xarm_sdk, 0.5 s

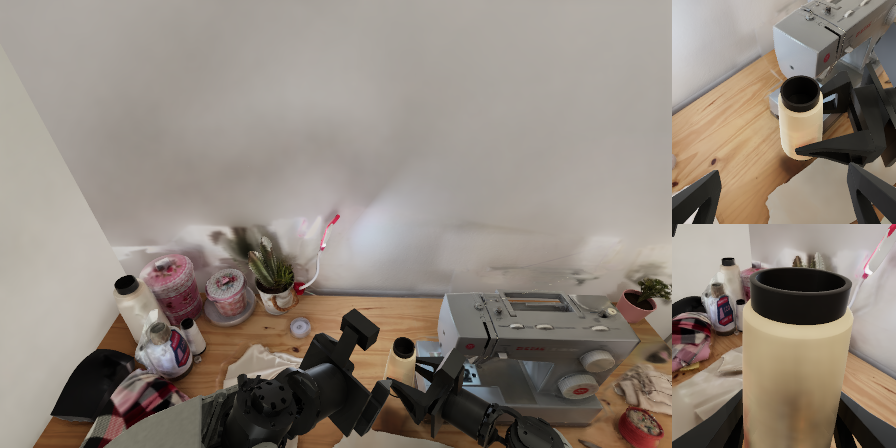R 457 -55 292, 63 75 -18, 77 -64 0, 50. L 414 17 381, 59 -58 -56, -71 -71 -1, 78. Base. Camera 153 62 857, 79 0 -61, 1 -100 1
right.set_servo_cartesian([456.7, -55.5, 292.4, -179.9, -79.7, 49.8])
right.set_gripper_position(472)
left.set_servo_cartesian([414.3, 17.1, 381.3, -179.4, -55.8, -45.4])
left.set_gripper_position(739)
base.move(0.0, 0.0, 0.0)

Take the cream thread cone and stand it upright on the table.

right.set_servo_cartesian([456.4, -37.8, 286.3, -179.3, -79.7, 49.4])
right.set_gripper_position(330)
left.set_servo_cartesian([420.3, 20.9, 384.9, -176.8, -56.2, -46.8])
left.set_gripper_position(737)
base.move(-0.1, -0.2, 0.0)
